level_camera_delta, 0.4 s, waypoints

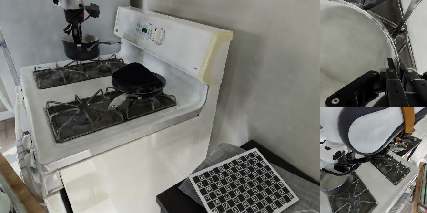R -353 277 922, -3 100 7, 24 8 -97, 8. Camera 447, 2 53 85, 100 -3 0

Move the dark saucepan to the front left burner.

R448505443500458497492
